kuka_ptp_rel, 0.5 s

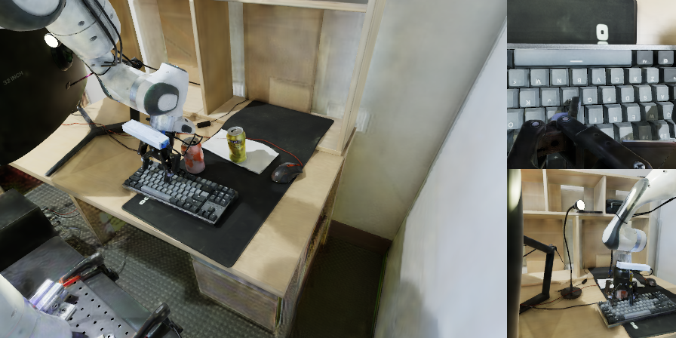R joints 11 30 6 -117 12 127 2, 467 193 42, -38 11 -92, -6 99 14, 88. Camera 83 -451 629, 64 44 -64, 56 -83 -1

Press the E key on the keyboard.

PTP_REL {A1 1.81, A2 1.07, A3 2.10, A4 2.16, A5 0.03, A6 -0.31, A7 3.86}
